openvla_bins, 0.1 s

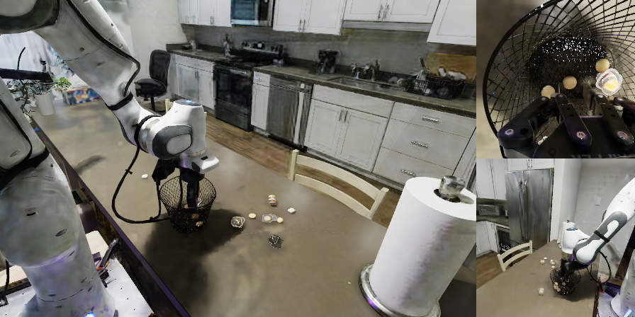R -142 155 848, -4 88 48, -6 -48 88, 31. Camera 590, 4 -88 -47

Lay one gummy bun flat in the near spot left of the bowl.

128 130 129 128 128 128 91
